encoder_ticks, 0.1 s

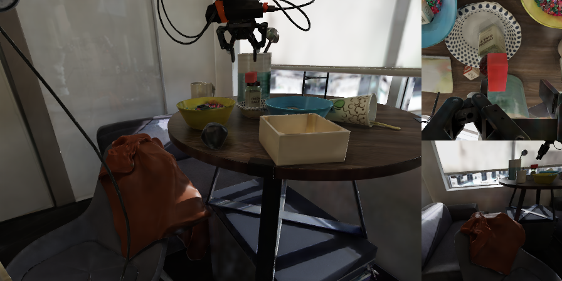R joints -12 24 -18 -71 27 113 -48, 720 -264 182, 41 12 -90, -27 96 0, 63. Camera 67 -609 209, 75 56 -36, 58 -81 -5
1915,2325,1843,1235,2351,3334,1499,63

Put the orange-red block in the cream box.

1897,2353,1849,1281,2370,3319,1484,63
